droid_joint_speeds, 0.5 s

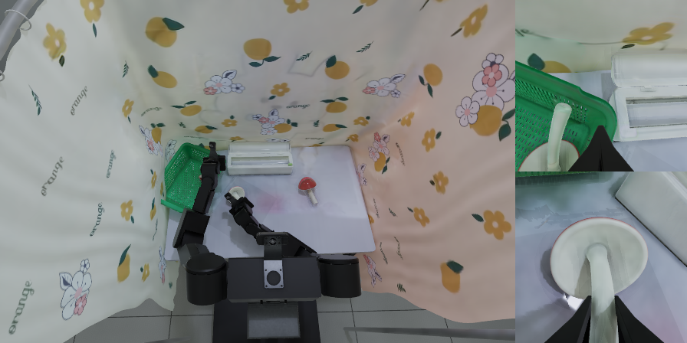R joints -19 -8 55 -86 18 -15 70, 414 126 65, 72 14 -68, 52 -76 39, 19. L joints 35 -21 -21 86 29 17 -63, 599 226 168, 74 -10 -66, -6 -99 8, 0. Camera -124 50 1345, 48 -1 -88, -2 -100 0

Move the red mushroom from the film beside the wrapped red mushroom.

[-0.11, 0.11, 0.03, -0.26, -0.07, -0.01, 0.22, 0.95, 0.00, 0.00, 0.00, 0.00, 0.00, 0.00, 0.00, 1.00]
